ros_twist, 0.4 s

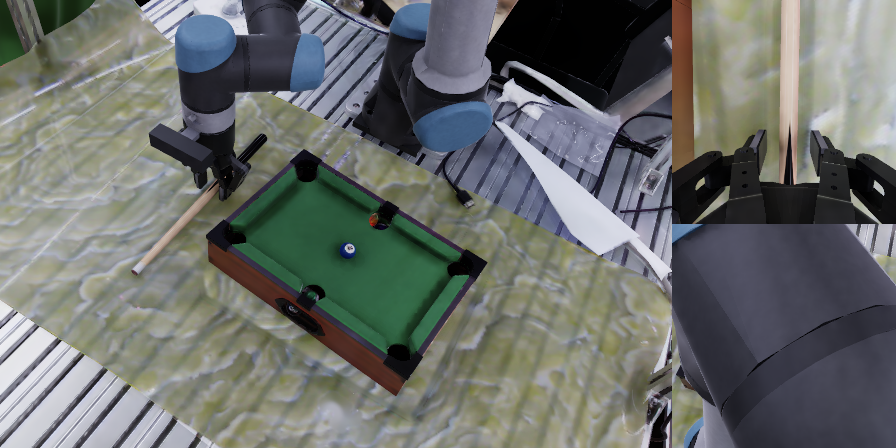R 338 -189 22, 0 0 -100, 0 -100 0, 38. Camera 831 208 778, -57 -20 -80, -49 86 13

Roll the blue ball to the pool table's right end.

twist: {linear: {x: -0.001, y: 0.001, z: 0.062}, angular: {x: 0.00, y: 0.00, z: -0.04}}
gripper: {position: 0.038}
